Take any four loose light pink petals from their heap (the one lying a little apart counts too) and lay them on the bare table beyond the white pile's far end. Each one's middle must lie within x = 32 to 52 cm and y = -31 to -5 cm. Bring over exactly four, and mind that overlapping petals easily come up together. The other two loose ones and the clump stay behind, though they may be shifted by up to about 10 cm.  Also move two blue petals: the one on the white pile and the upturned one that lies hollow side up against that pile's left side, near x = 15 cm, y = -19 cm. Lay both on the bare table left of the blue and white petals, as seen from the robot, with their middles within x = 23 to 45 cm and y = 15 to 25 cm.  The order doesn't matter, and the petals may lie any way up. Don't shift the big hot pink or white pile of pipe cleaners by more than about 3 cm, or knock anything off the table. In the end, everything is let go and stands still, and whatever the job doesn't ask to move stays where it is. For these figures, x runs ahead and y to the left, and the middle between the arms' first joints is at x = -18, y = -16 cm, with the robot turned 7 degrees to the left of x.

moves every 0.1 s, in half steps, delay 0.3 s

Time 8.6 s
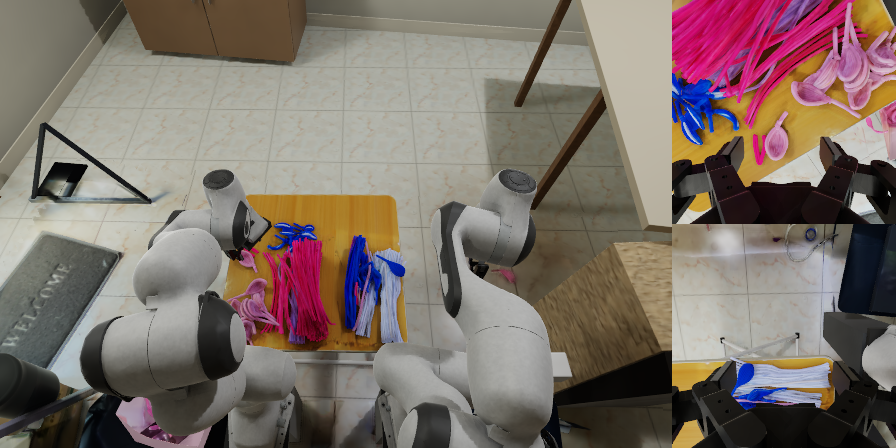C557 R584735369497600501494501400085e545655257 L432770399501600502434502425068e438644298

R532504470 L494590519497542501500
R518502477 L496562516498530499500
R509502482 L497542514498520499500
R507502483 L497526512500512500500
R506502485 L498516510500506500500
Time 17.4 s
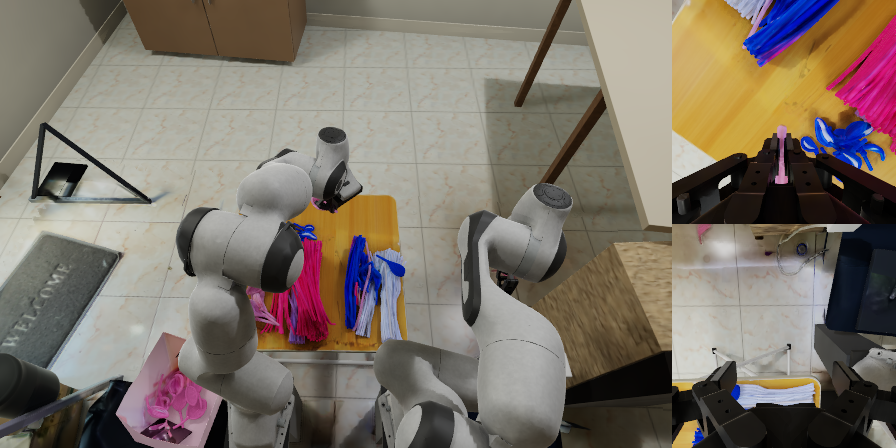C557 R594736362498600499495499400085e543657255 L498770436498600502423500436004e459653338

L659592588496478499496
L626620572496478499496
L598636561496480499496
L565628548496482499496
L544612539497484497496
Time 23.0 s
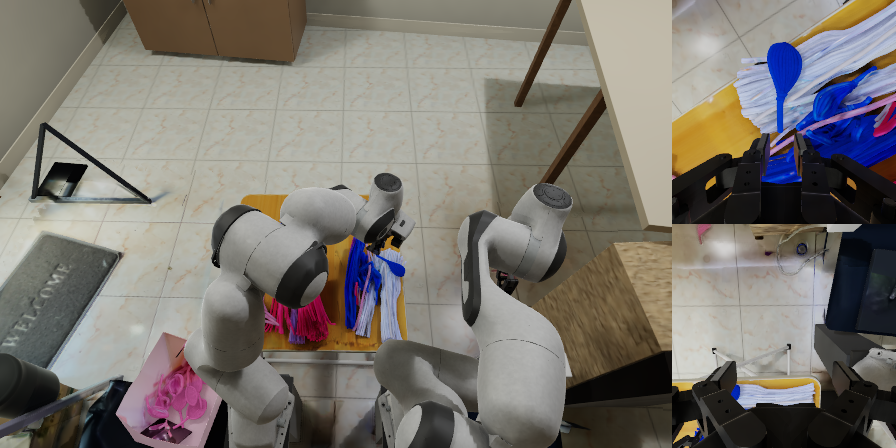C557 R594736362498600499495499400085e543657255 L531785408500600499445500416023e469654335

L500504504
L500504504
L500504504
L501504503
L501504503
L503504503
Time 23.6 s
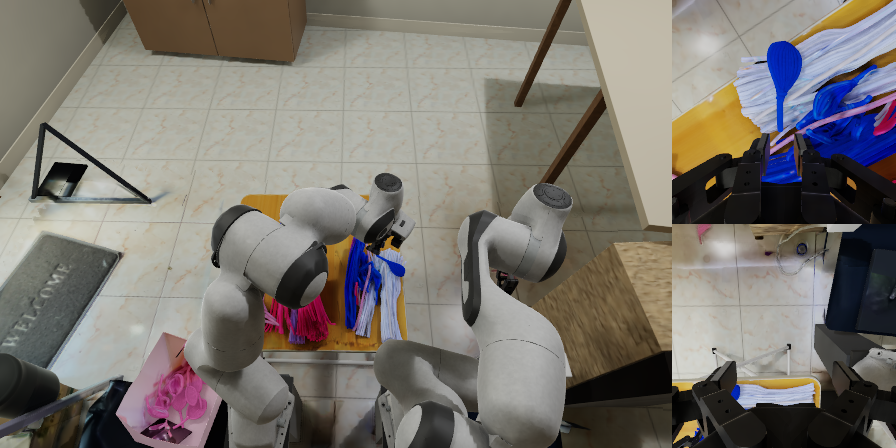C557 R594736362498600499495499400085e543657255 L531785408500600500445500416023e469654335

L503502503
hold
hold
L503500503
L503500503
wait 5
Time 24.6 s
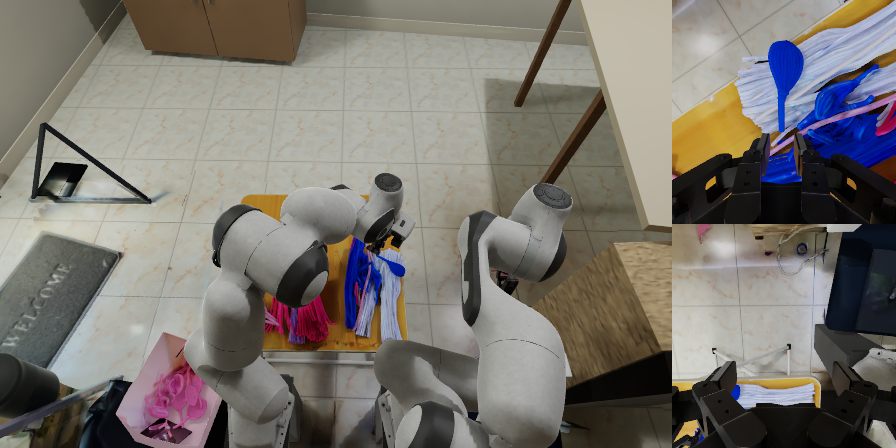C557 R594736362498600499495499400085e543657255 L531785408500600500445500416023e469654335

hold
L501518498
L503538497
L503558497
L505572498
L503566499
L502554501
L501532503
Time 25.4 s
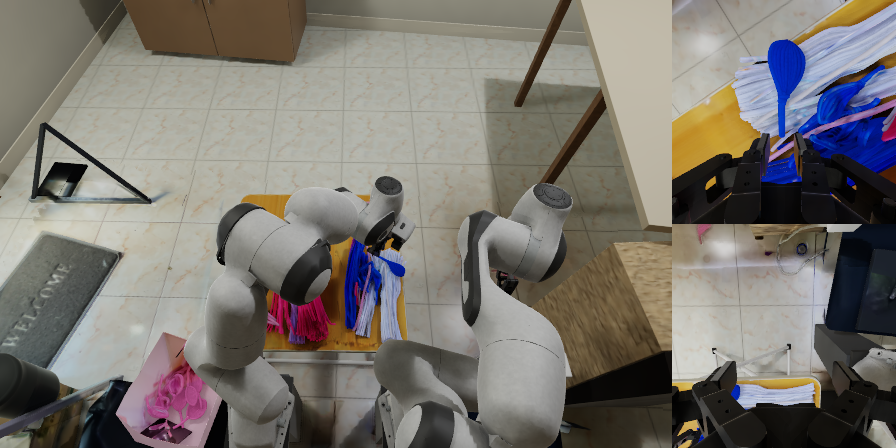C557 R594736362498600499495499400085e543657255 L531790408500600499445499416023e471656337

L503516503
L502504505
L503498503
L501498503
hold
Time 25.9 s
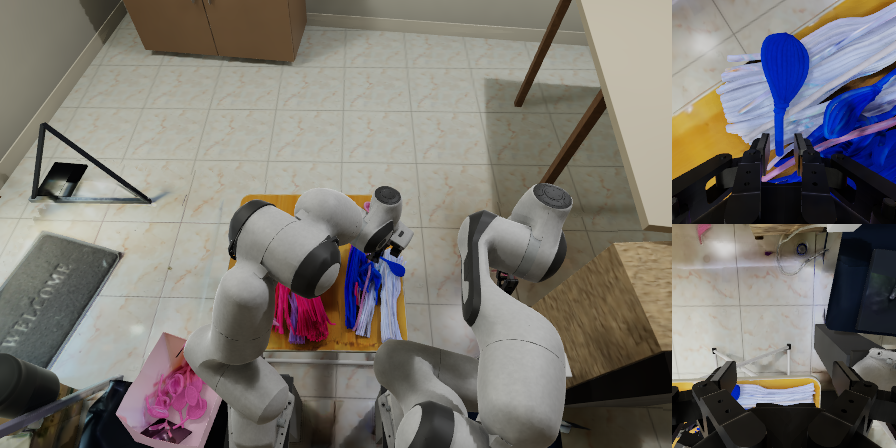C557 R594736362498600499495499400085e543657255 L531799408499600499445499416023e474660342

hold
hold
hold
hold
hold
L498500499500500500477
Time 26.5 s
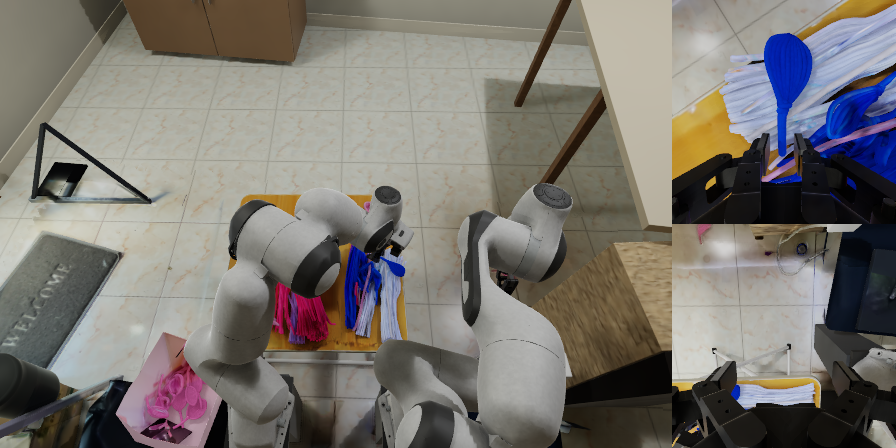C557 R594736362498600499495499400085e543657255 L532799408500600499445499416023e474660342

L498500499500500500477
L498500499500500500481
L498500499500500500490
L498492499499500502494
L498486499499500502494
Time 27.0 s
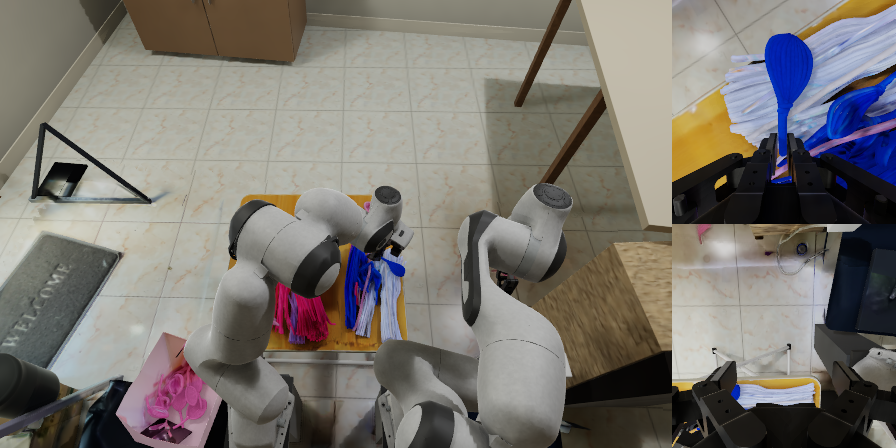C557 R594736362497600499495499400085e543657255 L532799408500600500445500416006e474660341

L498462499499500502494
L498436499
L497412497
L496396494
L493418491
L491444490
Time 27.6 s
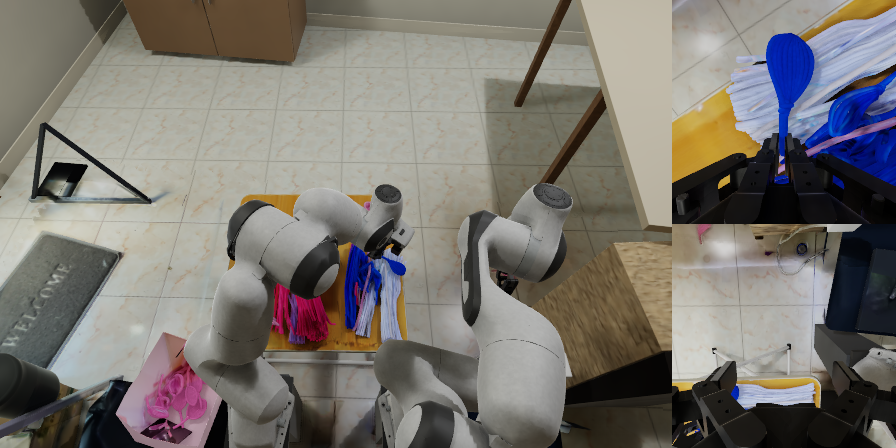C557 R594736362497600499495499400085e543657255 L532796409501600501445501416005e473659340

L490472487
L491488485
L491494485
L491494485
L494492489
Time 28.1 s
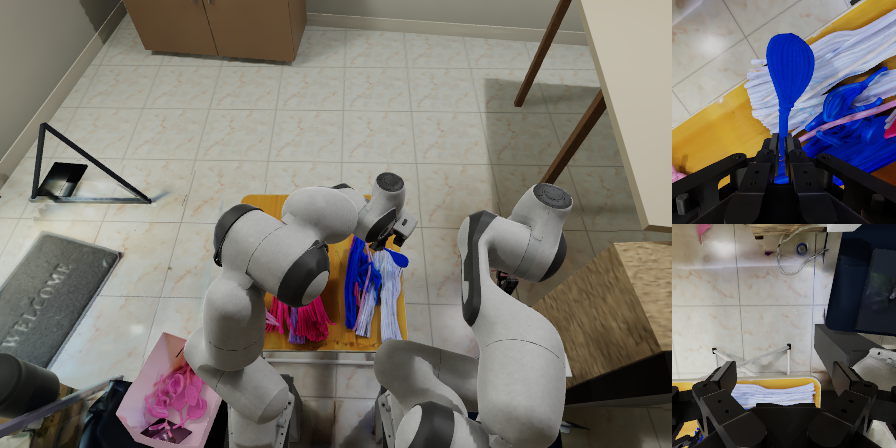C557 R594736362497600499495499400085e543657255 L533785410501600502445502416005e470654336

L496492494
L499492497
L501494498
hold
hold
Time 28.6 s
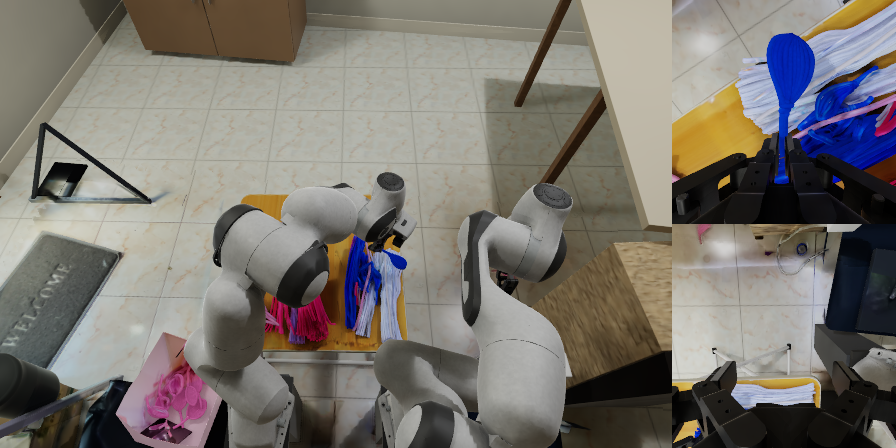C557 R594736362497600499495499400085e543657255 L531785408499600499445499416005e469654335

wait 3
L492486503
L486470507501498498494
L459442520501494498494
L438418531501492498494
L396414549500490496494
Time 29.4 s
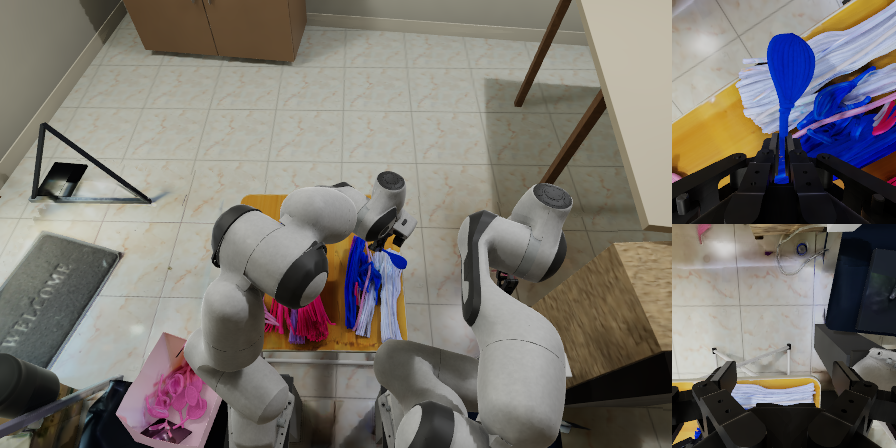C557 R594736362497600499495499400085e543657255 L531784408499600499445499416005e468653334

L365418562500490496494
L338446571499490493494
L329472571497490492494
L332496568495492491494
L339510569495492491494
